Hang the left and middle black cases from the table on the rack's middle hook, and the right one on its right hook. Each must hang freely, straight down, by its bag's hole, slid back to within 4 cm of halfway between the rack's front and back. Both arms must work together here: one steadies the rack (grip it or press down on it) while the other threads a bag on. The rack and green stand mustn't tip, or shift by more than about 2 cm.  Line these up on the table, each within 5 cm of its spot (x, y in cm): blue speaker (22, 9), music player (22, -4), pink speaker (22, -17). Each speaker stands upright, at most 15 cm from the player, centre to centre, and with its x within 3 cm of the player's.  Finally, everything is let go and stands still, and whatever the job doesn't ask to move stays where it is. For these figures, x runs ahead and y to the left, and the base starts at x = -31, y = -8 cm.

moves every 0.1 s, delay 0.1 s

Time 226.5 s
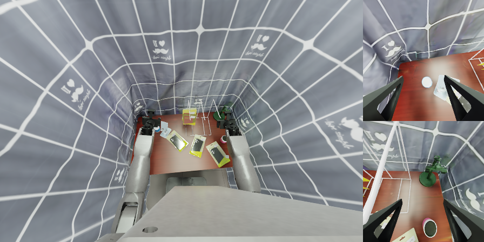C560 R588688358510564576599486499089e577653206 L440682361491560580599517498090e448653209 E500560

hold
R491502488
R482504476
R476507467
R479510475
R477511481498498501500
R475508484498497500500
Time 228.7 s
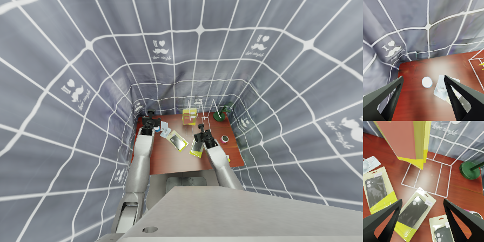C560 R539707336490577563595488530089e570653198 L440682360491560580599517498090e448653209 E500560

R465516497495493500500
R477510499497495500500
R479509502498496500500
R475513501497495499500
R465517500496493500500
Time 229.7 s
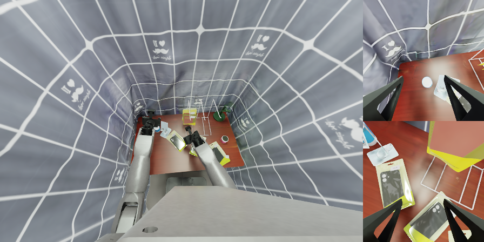C560 R512721335480584550587492549089e564653209 L440682360491560580599517498090e448653209 E500560

R477509504498496500500
R474514505497495500500
R467519505496493500500
R475509506498495501500
R476507507498496500500
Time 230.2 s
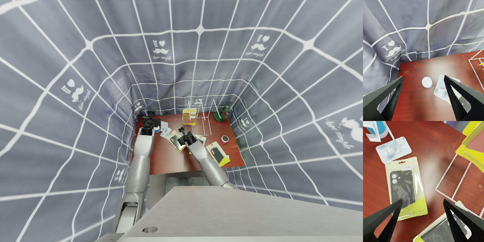C560 R500728335476587543583495556089e560653218 L440682360491560580599517498090e448653209 E500560

R473513507497495500500
R469518505496493500500
R475509506498495500500
R480506506499496500500
R483507505499497500500e496497518
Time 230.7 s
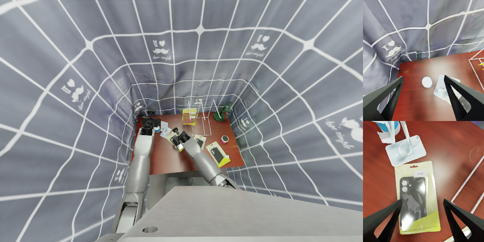C560 R491733337473589537578498562089e555651226 L440682360491560580599517498090e448653209 E500560

R485509503499497500500e498497518
R487506503499497500500
R492505505
R492503504499498500500
R490502503
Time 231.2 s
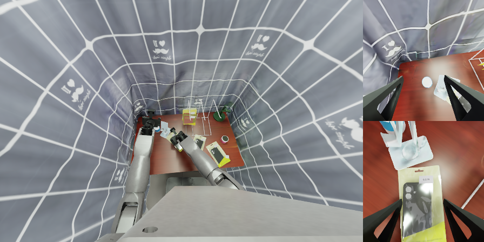C560 R486738337472590534576499565089e553650232 L440682360491560580599517498090e448653209 E500560

R489501502
R490502502500498500500e500498511
R491503501e502497512
R496501504
R503500506
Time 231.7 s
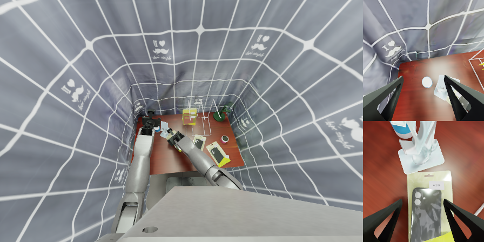C560 R479738337470590532574500568089e552649235 L440682360491560580599517498090e448653209 E500560

R503501503
R502501501
R502501501
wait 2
R501503501498500499500
R501506501497501498500
R501506502496502497500
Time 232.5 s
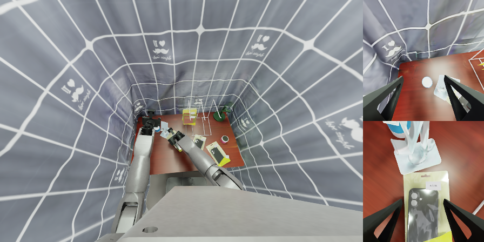C560 R482741338473591531574500567089e551648238 L440682360491560580599517498090e448653209 E500560

R499506502496502497500
R495505501498501498500
R495504501e499497510
R497505500e503498509
R498505501
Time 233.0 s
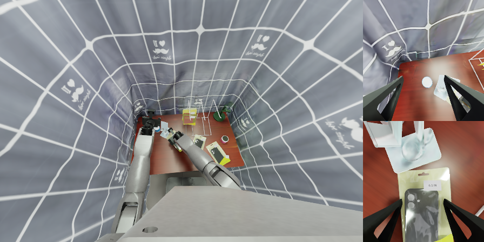C560 R479743337475593528575501566089e549647241 L440682360491560580599517498090e448653209 E500560

R505506504
R503506502
R501503500499500500471
R501501501500500500471
R505500501501500499484e510501503
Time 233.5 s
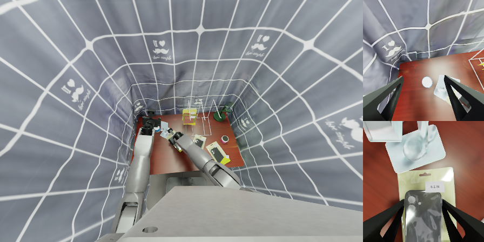C560 R480745338474593527575502566073e550647242 L440682360491560580599517498090e448653209 E500560

R508498501501500499488e513502502
R513498502501500500489
R516499501501500500489
R510493499501500501490
R505491496502500502490
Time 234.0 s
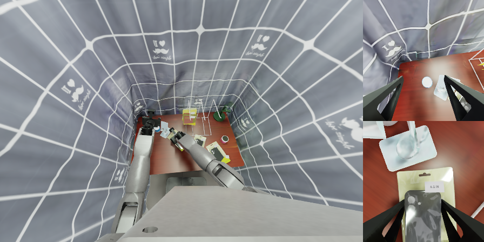C560 R485742339474592530575499566073e557648241 L440682360491560580599517498090e448653209 E500560

R501483495503500504490
R500476496505500505490e522506486
R501484497503500503490e517504491
R503496498
R503502499
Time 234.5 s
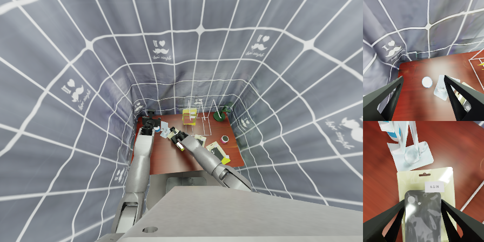C560 R486736339470589535575500566073e563650237 L440682360491560580599517498090e448653209 E500560

hold
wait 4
R506489492503501502490
R513478485506503503490
R517474479507503504490
R525480477506503503490
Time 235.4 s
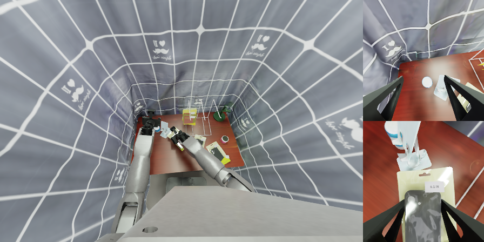C560 R487727335467585542577499564073e568651230 L440682360491560580599517498090e448653209 E500560

R527479480507504503490
R523478485507504503490
R519480489508503504490 L513505494
R520482492508503505490 L526510488
R522480495509504505490 L536515482
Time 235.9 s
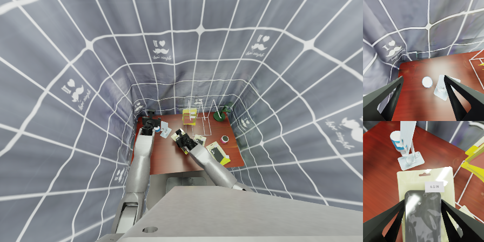C560 R497717329465577553581496559073e579653214 L442683359490559580598518499090e450653207 E500560

R518489496506503502490 L529512486
R517491497506503503490 L523511488
R518487499508503505490 L524511488
R523481501511504505490 L530513487
R518490498506503502490 L526511490
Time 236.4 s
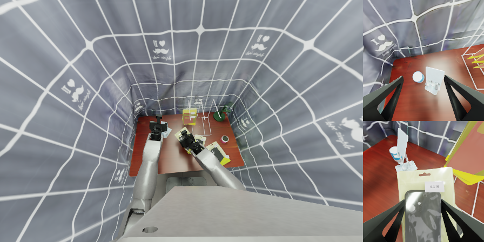C560 R508709329464565566585494553073e586652205 L458689353491560580599517498090e458653201 E500560

R519493498506503503490 L526515489500500497495
R520487501508504505490 L525516490500499498495
R523481503511505505490 L530520489500499498500
R517491499506503503490 L524515491e504499494
R517493498506502503490 L525517492500501497490e502500496
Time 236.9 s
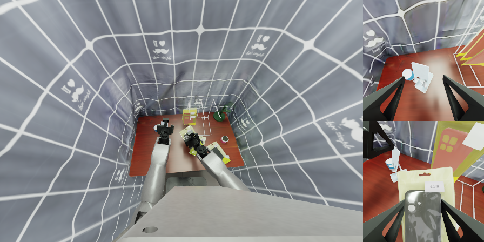C560 R516704329465554576588493546073e591650198 L472696348494559580599513498082e465653198 E500560

R519487501508503504490 L523520494500500497490
R524482503510504505490 L524523493501499498495
R518491500506503503490 L521517494
R517491499506503503490 L527516495500500497492e502500500
R518486501509504505490 L526520494500499497491e501500502
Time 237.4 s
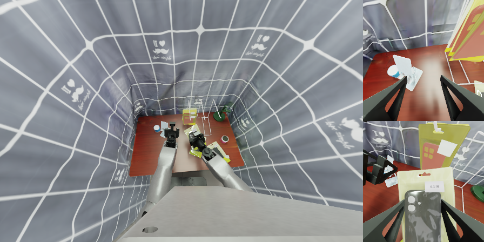C560 R525697330465541584591493541073e595648193 L483705346495559581600509500068e469652196 E500560

R523483502511505505490 L527524494500499496495
R517491500506503503490 L517518496
R517491499506502503490 L519516498500499497491
R519485502509503505490 L526518499502500497491e501501508
R515489502507503503490e505498494 L520513500501500497495e491502508
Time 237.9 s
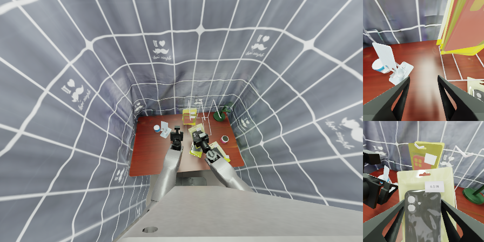C560 R534691332468526591594494534073e598647189 L494715343497558581600504501055e470652197 E500560

R516492500506503503490 L521517497500501498500
R509493500504502503490 L505510500
R506497499e502499497 L501506501500499500490e489502507
R510495503504502502490 L511513502500500499490e492502512
R516489508509503504490 L520521506501501499494
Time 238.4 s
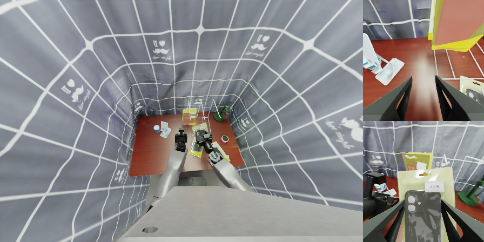C560 R537687332470517594595496531073e599646187 L501721343499558582600501500044e470653201 E500560

R514491507507503503490e500500500 L510517506e499501516
R513495506505503502490 L515514504500500499500
R507496503504502502490 L513507504
R507495507505502503490 L509513507500500499489
R507497510505503503490 L507515508500499500489
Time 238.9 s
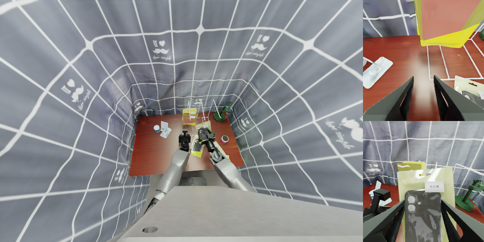C560 R542685334473509596596497527073e598647188 L505727344500557582600501500040e470653207 E500560

R506497511505503503490 L510515509500499500493e500500520
R503495511505502502490 L511509509e497500519
R504494510504501502490 L508506509
R504494509503501502490 L500506508
R504496508503501501490 L500507505
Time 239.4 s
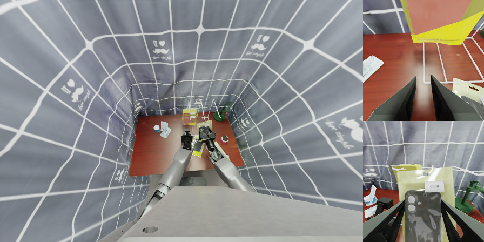C560 R545684338476503597597499524073e596648190 L510732348499557582600500501032e471653214 E500560

R502496507503501501490 L503506503
R502496507503501502490 L504506503e495500510
R503496507503501502490 L506506504e495500512
R503497505 L504502506
R502497504 L496500505
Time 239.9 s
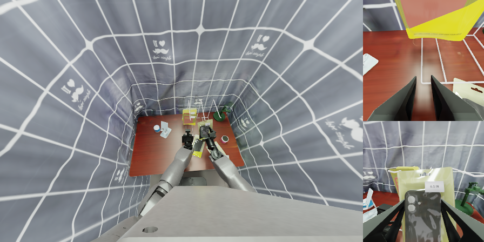C560 R545684340477499597597499523073e595648191 L513735349500557582600500500032e471652217 E500560

R501497503 L497500501
R500497502 L498500500
R500497502
R501497502
R500498502
R500499501
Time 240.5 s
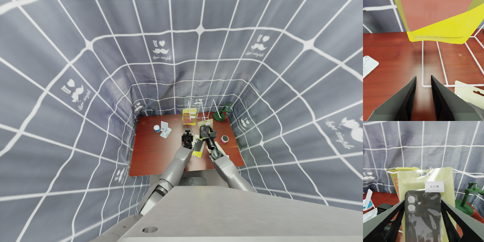C560 R545683340477498597597500523073e595648191 L512734350499557582600500501032e470652219 E500560

hold
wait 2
L499506502
L499510504
L499514505499500500496
L500511508
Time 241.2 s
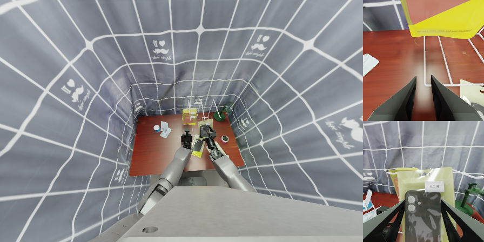C560 R545683340477498597597500523073e595648192 L509739350498558582600502501029e470652221 E500560

L502504507e497499513
L504504505e496499511
L504505504
L499508504
L499507503
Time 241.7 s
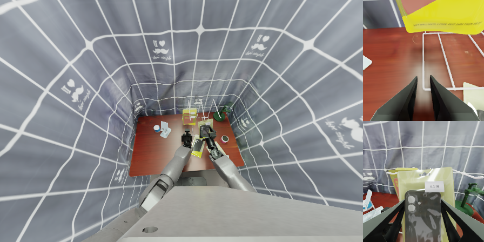C560 R545683340477498597597500523073e595648192 L510742352498558582600501501028e471652225 E500560

L501506502
L502505501
L504504501
L504504501e497499507
L503504500e495500506
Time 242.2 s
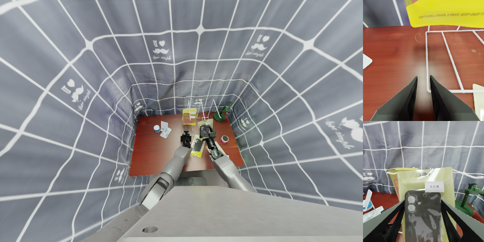C560 R545683340477498597597500523073e595648192 L510744353497557582600501503028e471651228 E500560

L504503501
L501502499499501500473
L500501499500500500473
L500501500500500500486
hold
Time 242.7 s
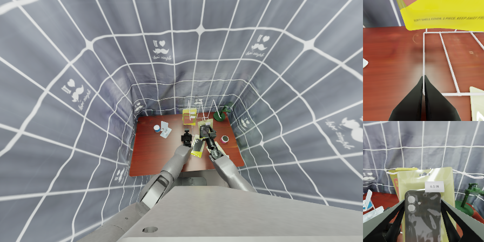C560 R545683340477498597597500523073e595648192 L511743354499557582600500501004e470651229 E500560

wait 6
R499504506
R499507510
R499505510
R499501509
R498501508
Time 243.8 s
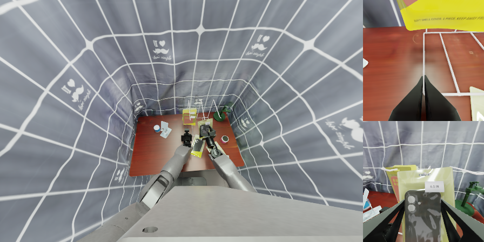C560 R546686344478498597597500522073e594649195 L511743354499557582600500501004e470651229 E500560

R499501506
R499501506
R498502507
R499502508
R498501509
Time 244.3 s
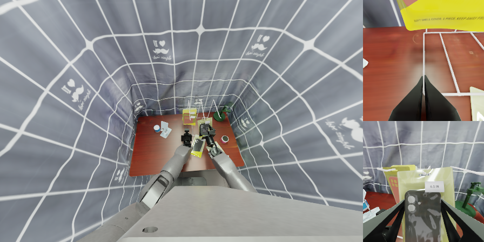C560 R546687346478498597598500522073e593650197 L511743354499557582600500501004e470651229 E500560

R498501506
R498500504
R498500501
hold
hold
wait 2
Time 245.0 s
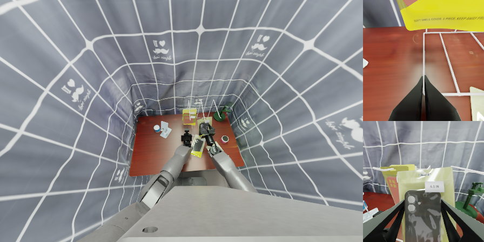C560 R545687347478498597597500522073e592650199 L511743354499557582600500501004e470651229 E500560

hold
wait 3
R498502506502499501490
R496504512505498501490
R497503521507497502490
R498500527508497503490
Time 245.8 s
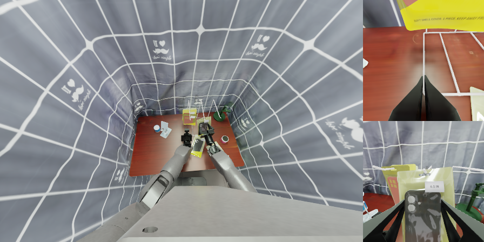C560 R544689351474492596597500526073e590651204 L511743354499557582600500501004e470651229 E500560

R500498531509497503490
R500498531509497503490
R500499530509497502490
R499499530509497502490
R499499529507497502490
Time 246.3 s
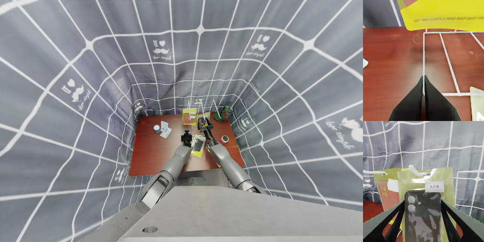C560 R544689365469475592595500532073e584651221 L511743354499557582600500501004e470651229 E500560

R499498527504498502490
R500497522503499501490e483498523
R500498512e485500512
R499500509502500501490
R496500507
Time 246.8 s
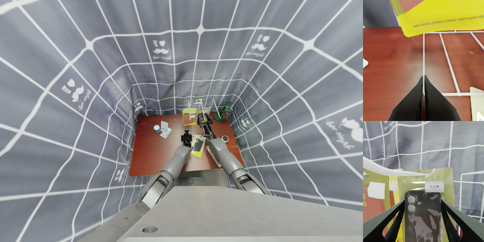C560 R544688373468471590594501534073e579650232 L511743354499557582600500501004e470651229 E500560

R499500510501499501490
R501498511502500501490
R501498510e488498512
R500500509e487499510
R498500508501500501490
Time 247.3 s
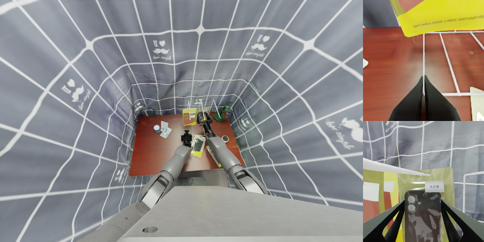C560 R544688377468468589594501534073e576650236 L511743354499557582600500501004e470651229 E500560

R496500505
R500499504500500500514
R502499501500500500513
R502501500500500500510
R502502500
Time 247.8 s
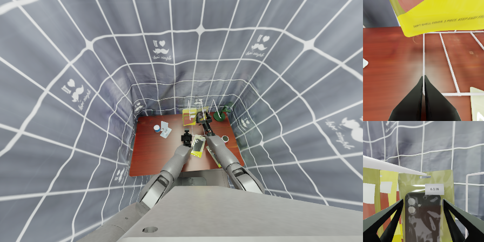C560 R543688378467467588594501535084e574649238 L511743354499557582600500501004e470651229 E500560

hold
hold
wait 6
R504500487499500500500 L500500500500500500527
R509501474498500499500 L500500499500500500527
R512506462493500497500 L500500500500500500521
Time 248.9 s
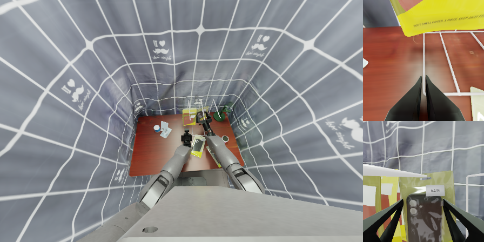C560 R542684376467466588593501536084e576650233 L511744354499557582600500501026e470651229 E500560

R518518457486500495500
R517517460486500495500e519505446
R514512463487500495505e516502450
R512511464485502495505 Le493500503
R501506472489500497500 Le492500503
